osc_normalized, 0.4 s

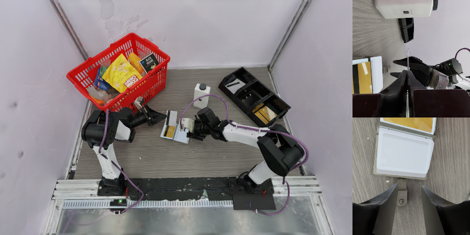R 265 -52 48, 31 61 -73, 95 -14 29, 39. L 331 98 109, 48 -88 -7, -3 -10 99, 0. Camera -171 10 952, 50 2 -86, -1 -100 -3

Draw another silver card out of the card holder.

[-0.007, 0.004, 0.035, 0.000, -0.340, 0.195, 0.08, 0.002, 0.000, -0.002, 0.011, 0.002, 0.005, 1.00]
